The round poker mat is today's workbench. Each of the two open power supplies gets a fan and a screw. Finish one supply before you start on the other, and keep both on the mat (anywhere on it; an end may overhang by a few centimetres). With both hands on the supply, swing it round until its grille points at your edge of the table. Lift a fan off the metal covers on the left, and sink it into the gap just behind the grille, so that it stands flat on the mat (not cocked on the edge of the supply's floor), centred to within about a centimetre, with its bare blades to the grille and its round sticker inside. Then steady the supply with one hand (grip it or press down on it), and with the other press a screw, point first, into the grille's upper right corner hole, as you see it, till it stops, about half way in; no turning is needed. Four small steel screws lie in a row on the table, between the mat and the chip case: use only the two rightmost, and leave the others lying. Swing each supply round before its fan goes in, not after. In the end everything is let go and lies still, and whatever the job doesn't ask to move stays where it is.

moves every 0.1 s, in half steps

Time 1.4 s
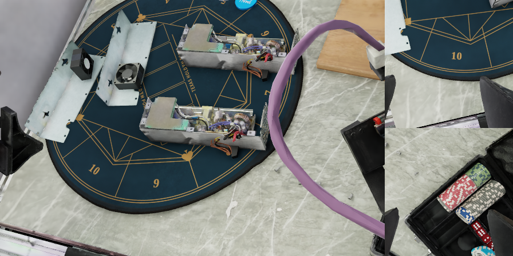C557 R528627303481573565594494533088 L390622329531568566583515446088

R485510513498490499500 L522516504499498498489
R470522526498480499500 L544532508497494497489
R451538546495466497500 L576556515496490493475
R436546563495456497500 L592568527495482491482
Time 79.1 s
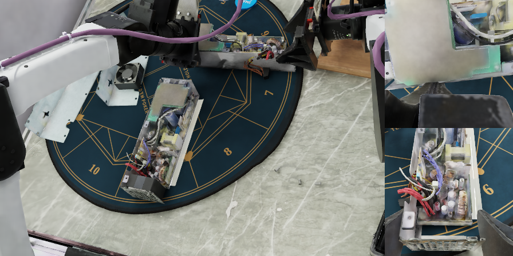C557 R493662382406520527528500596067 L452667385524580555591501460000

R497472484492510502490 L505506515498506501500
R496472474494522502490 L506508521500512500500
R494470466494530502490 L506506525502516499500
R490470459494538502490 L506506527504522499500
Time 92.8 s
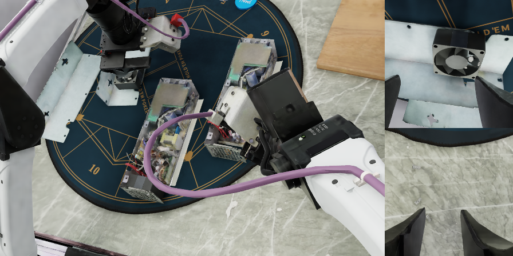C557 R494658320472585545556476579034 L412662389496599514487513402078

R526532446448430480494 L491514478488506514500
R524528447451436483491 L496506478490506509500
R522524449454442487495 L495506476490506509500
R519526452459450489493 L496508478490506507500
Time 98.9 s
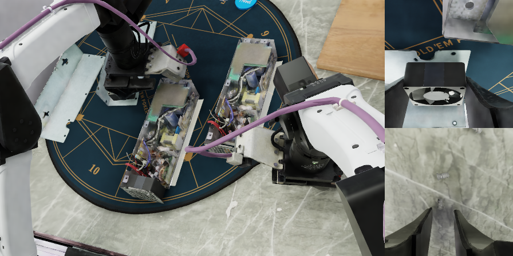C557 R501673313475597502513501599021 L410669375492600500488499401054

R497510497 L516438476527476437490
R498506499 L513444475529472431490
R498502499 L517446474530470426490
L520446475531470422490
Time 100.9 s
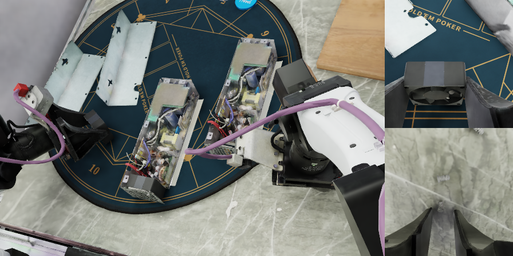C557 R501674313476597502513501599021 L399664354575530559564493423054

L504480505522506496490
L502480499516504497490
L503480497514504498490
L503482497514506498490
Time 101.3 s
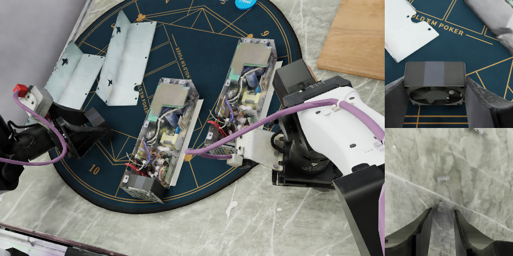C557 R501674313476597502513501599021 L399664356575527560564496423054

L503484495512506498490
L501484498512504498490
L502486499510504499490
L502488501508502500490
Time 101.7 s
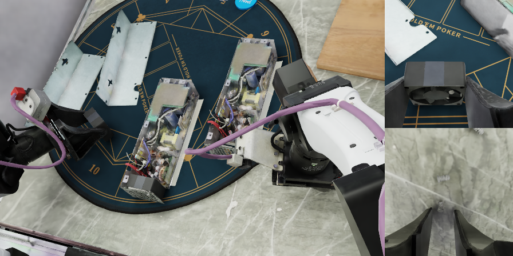C557 R501674313476597502513501599021 L399663355576524560562498422054

L501492502
L499496502
hold
hold
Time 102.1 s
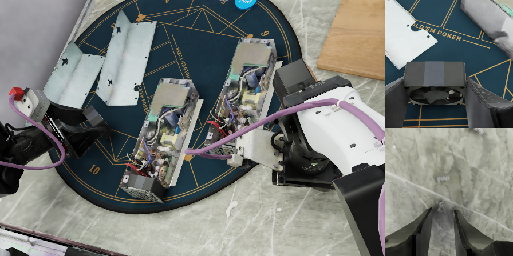C557 R501674313476597502513501599021 L399662355577522560562500421054

hold
R498486499 L500508500
R495472497 L500516500
R495472497 L500522500
R496474499 L500528500
R499478502 L500522500
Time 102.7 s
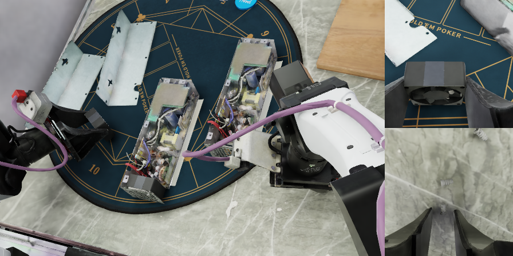C557 R500674312475597502512501599021 L399664355577522560562499421054

R502482506 L498514501
R502486506 L499508502500500500517
R501490504 L500508500498500501517
R502494501 L500510500498500501532
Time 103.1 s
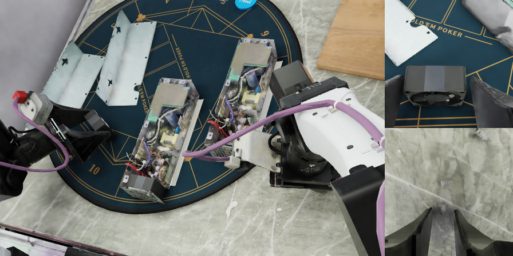C557 R500674312475597502512501599021 L399664355577522560562500421072

R502496501 L499510498498500501519
R502498501 L502490499490500509513
R502502501 L502466499484500517500
L501448504476500530500
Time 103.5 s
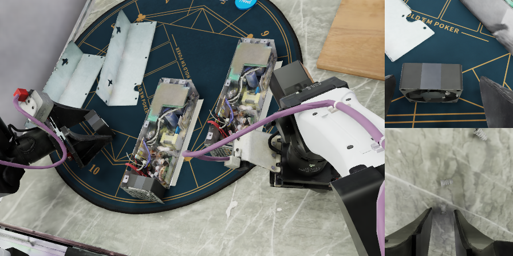C557 R500674312475597502512501599021 L399662355576526559562498421087

L501438510471500542500
L502476499457498551500
L501518481443496555500
L495544468438494558500
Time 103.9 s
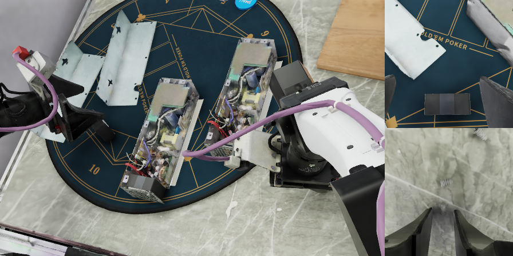C557 R500674312475597502512501599021 L401652360570547554560502420087

L490546467439494562500
L486544473444494563500
L482540476446496564500
L480540477453496560495
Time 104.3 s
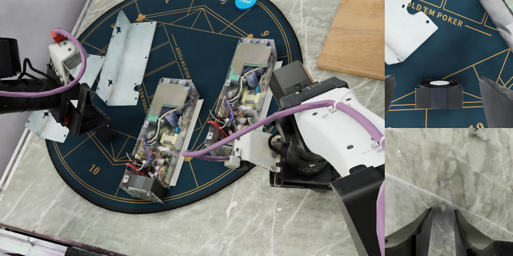C557 R500674312475597502512501599021 L403657359554574540561498421087

L478538477459498556495
L477544478468498545490
L477548480476498537493
L481532485485498526495
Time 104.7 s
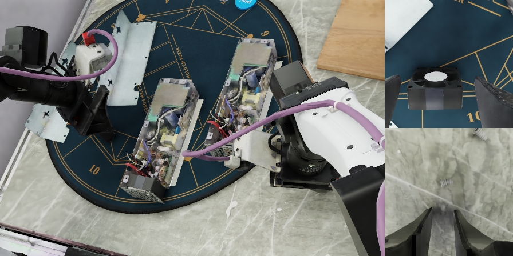C557 R500674312475597502512501599021 L401664357539588527562497421077

L485512492493500517500
L491498497497500511500
L493492498498502509500
L495492497498502509500
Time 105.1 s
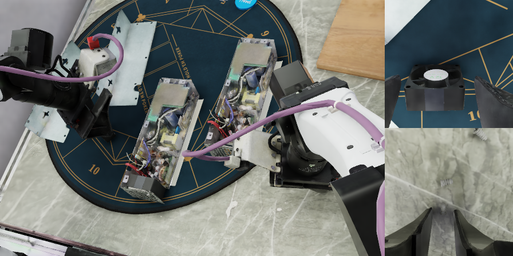C557 R500674312475597502512501599021 L400666356536590526562497422077

L498492499500502508500
L498492499500502506500
L498494501
L498494501
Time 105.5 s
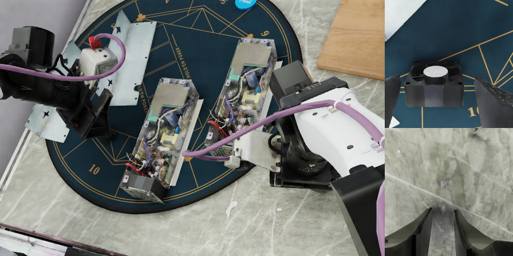C557 R500674312475597502512501599021 L400665356533591525562499422077

hold
hold
hold
hold
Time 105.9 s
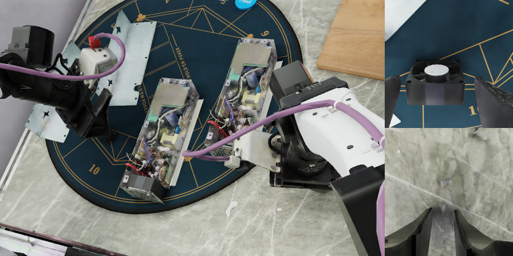C557 R500674312475597502512501599021 L399665356533591525562499421077

hold
R504486499 L506500505
R507472496 L511500509
R507474496 L511500509502500499485
R505474496 L509500508500498500485
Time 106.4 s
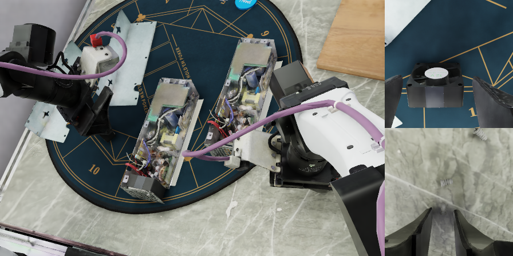C557 R500674312475597502512501599021 L401664356533591525561500420067

R506474498 L503504503500498500490
R506474498 L501504504
R506474498 L501504502
R506474498 L501504504
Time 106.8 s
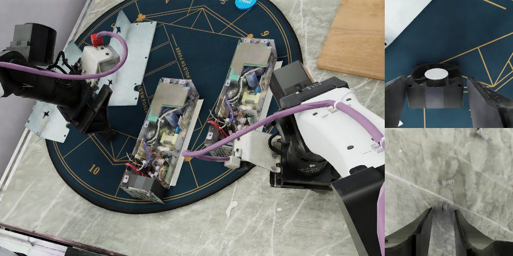C557 R500674312475597501512502599021 L401664356533591525561500420062

R504480501 L501504504499498498480
R504488505 L501504504499498498480
R502498508 L501502504499498498485
R502506508 L501502504499498498489
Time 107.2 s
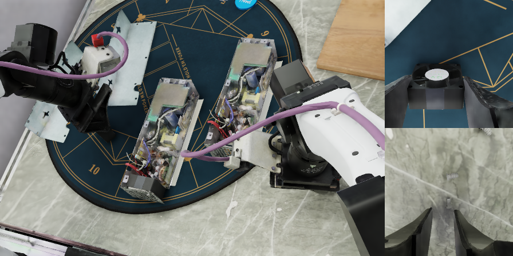C557 R500672311475597501512502599021 L401665356533591525561500421054

R502508508 L501488504499498498488
R502512506 L501476502500498500488
R504514505 L502456499
R504516505 L500440494
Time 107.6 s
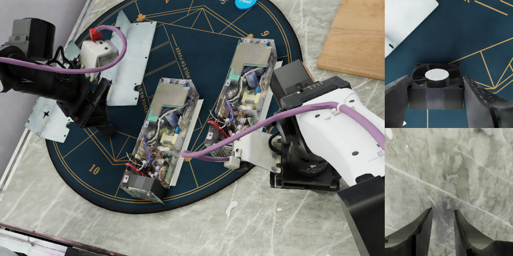C557 R500672311475597502512502599021 L401662359533591526562500421054

R504516505 L504422486
R502514506 L507406481
R502514506 L527396471496496501490
R504514505 L541390463496492501490
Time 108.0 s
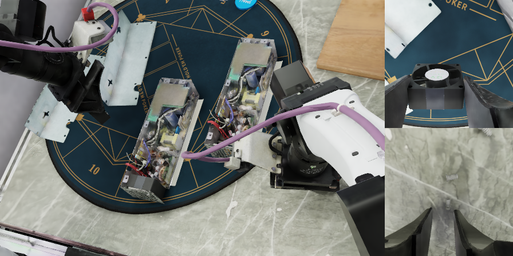C557 R500673311475597502512501599021 L404650360533591527562500421054

R504514505 L576412448494480502490
R503512503 L599438439492470502490
R501510502 L614466434492462502490
R502508499 L617480439493456504490
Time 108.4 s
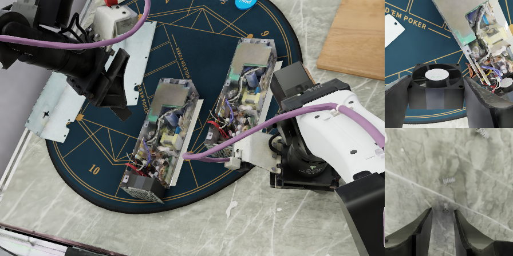C557 R500674312475597502512501599021 L423642352531591527567499426054

R502506499 L607482453495450504490
L600488465497450503490
L582498473495452506490
L568502475495456506490
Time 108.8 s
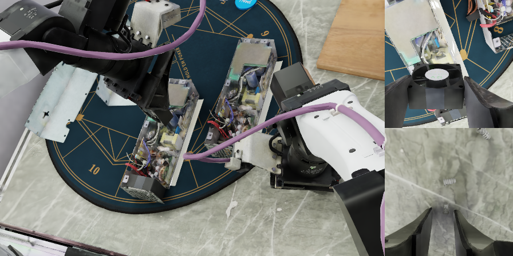C557 R500674312475597502512501599021 L442640346526592530578498438054

L551500481495462506490
L537496483497468505490
L514494490499476504490
L496496495500484506490
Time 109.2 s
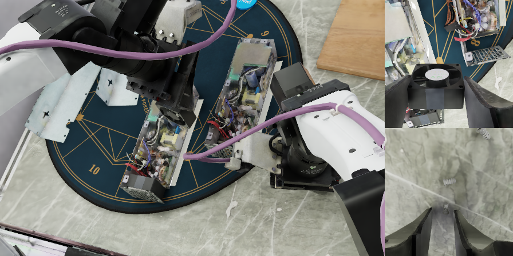C557 R500674312475597502512501599021 L451641344523592531585497447054

L487496498500490506490
L485496500502494506490
L487496500502496506490
L487496500502496506490
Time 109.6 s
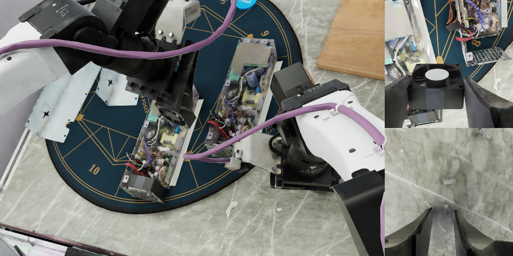C557 R500674312475597502512501599021 L450641344521592532587498450054

L489496497
L493496498
L498496499
L500496500
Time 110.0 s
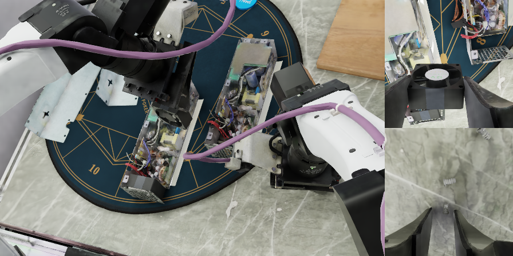C557 R500674312475597502512501599021 L449641344518593532587500451054

L502496499
L502496499
L502496499
L502496499
hold
L500496500
L500496500
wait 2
R504486501
R505472503
R505474503
R501474504
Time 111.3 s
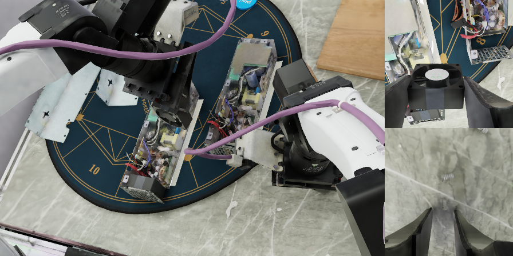C557 R501673312475597502513502599021 L449641344518593533587500451054

R499484502
R499490502
R497494503
R499496502
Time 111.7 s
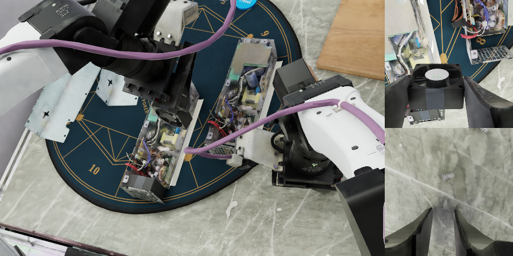C557 R501673312475597501513502599021 L449641344518593533587500451054

R499500502
R498502501
R499502502
R498502501
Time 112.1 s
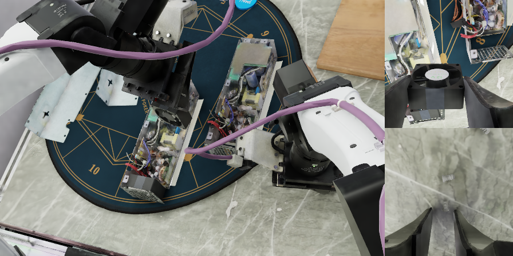C557 R501674312475597501513503599021 L449640344518593533587500451054

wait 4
R498488507
R495472512
R495474510
R495474512
R497484505
R499490502
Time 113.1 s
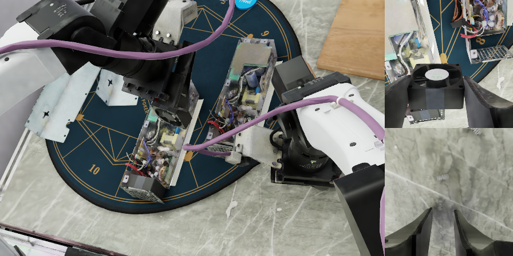C557 R501673313475597501513502599021 L449640344518593533587500451054

R497494503
R497498503
R499500502
R499502502
R499502502
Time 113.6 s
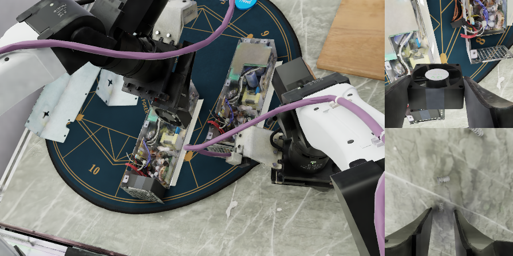C557 R501674313475597501513503599021 L449640344518593533587500451054

R499502502
hold
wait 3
R499502502502498501479
R499502502502498501479
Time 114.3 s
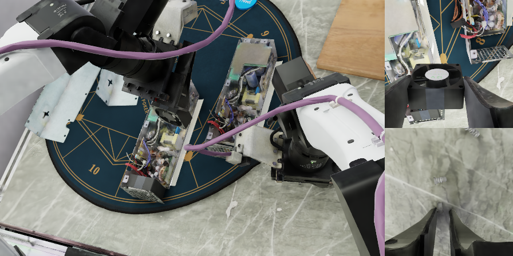C557 R501674314475597502514501599008 L449640344518593533587500451054

R499500498502498499488
R500502492
R500502492
R500502492
R502502493
R502502493
R502486493
R502472493
R502456491498506501496
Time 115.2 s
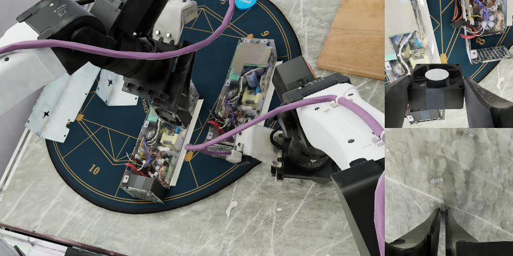C557 R501674314475597502514501599005 L449640344518593533587500451054

R497440490499514502496
R493434490499532504496
R484430496502546508496
R482436495503562510496
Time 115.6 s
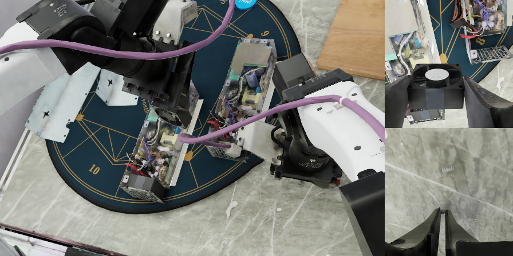C557 R501670311475597501526505596005 L449640344518593533587500451054

R479446492502570512496
R476452489502578512496
R474458485500582513496
R471460486500584513496 L515504495500496500490
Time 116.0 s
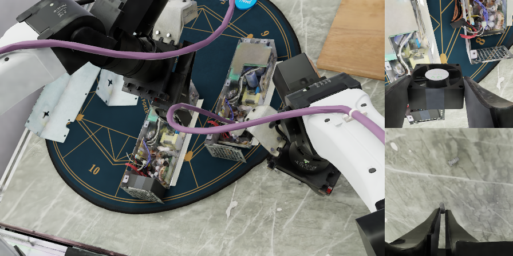C557 R499667308473596506557510582005 L449640344518593533587500451054

R472462492502586512496 L531504493498492501490
R473462494503588511496 L554508486498486501490
R475462495505588511496 L574512484498480501490
R475462501507582510496 L575520479497476505490
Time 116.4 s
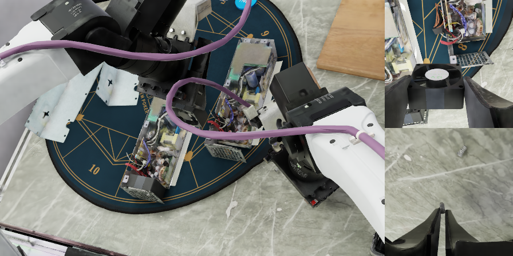C557 R497665304474596513583515553005 L458640342520592534589497454054

R478462504507576510496 L568524477496474507490
R481466508509564508496 L551528482497474509490
R484468509508556506496 L538530487497476509490
R487472512510538505496 L517538493497480509490
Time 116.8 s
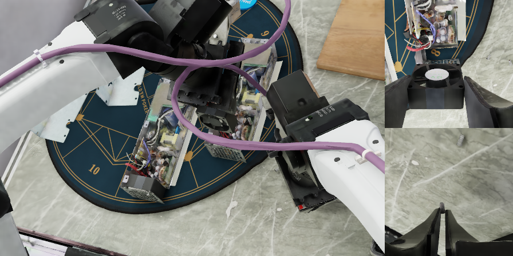C557 R495664302477596518594518527005 L468643339517592534592497462054

R488472516511524503496 L505540496498484509490
R493474517513514502496 L498532499498490509490
R493474517513508502496 L496526499500492508490
R493474517515506502496 L496526499500496508490
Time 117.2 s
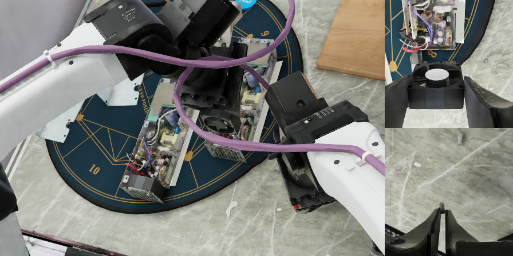C557 R494663302477596518596519520005 L469644339515593534594497466054

R493474519515504502496 L496526499500496508490
R494478516513502502496 L498524499500498508490
R496486514509502502496 L498522499500498508490
R498494509 L498520499500498506490
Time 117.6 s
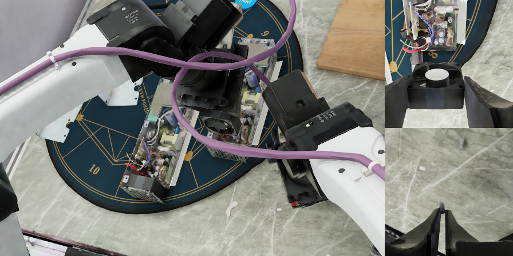C557 R494661303477594524596519520005 L468645339514593535594499466054

R499496504 L498518499497498505490
R499496504 L496512499
R499496502
R499496502
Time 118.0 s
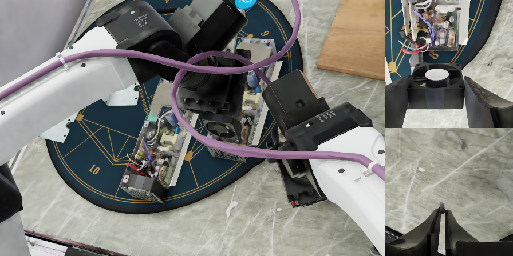C557 R494661304477594524596518520005 L468647339512593534594500467054

R499498502
R499498502
R499498502
R499498502
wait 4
L499506498
L501516498500498500490
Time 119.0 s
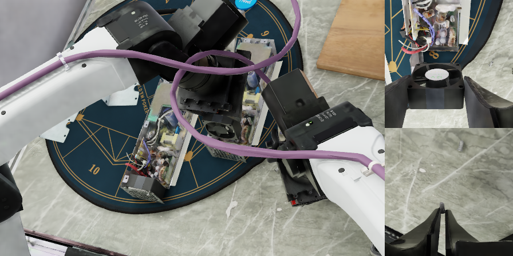C557 R494660304477594525596518520005 L468648338512593534594500467054

L501528498
L504534501
L506538498505498496490
L507540496505500494490
